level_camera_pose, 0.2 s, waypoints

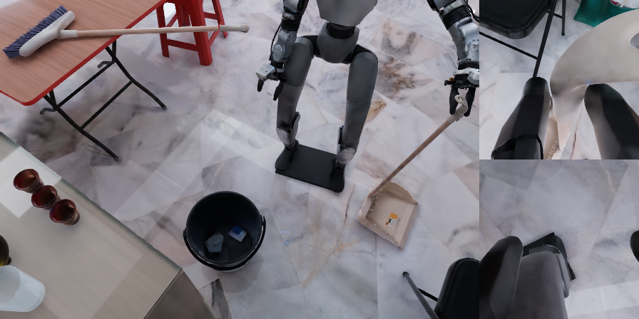R 75 966 909, -28 89 -35, -72 5 69, 69. L 604 762 622, -17 61 -78, -99 -12 12, 21. Camera 1501, -3 85 53, 100 4 0
R519741477472589465428505569069 L651690405483561422401488512021

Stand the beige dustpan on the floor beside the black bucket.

L652687403485557419401490512000
